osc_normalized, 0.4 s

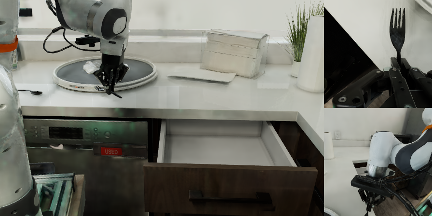R 525 -178 291, 19 15 -97, 63 -78 0, 7. Camera -494 -238 667, 91 -11 -40, -12 -99 0

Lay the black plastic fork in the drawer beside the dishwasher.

[-0.060, -0.287, -0.009, -0.002, 0.004, 0.193, 1.00]
